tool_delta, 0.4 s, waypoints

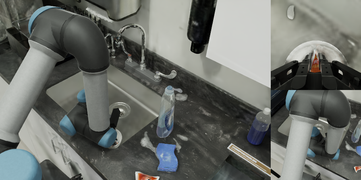R -100 1019 803, 34 94 -6, -16 0 -99, 14. Camera 903, 0 66 75, 100 0 0

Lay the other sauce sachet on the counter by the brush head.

R503500486500500500486
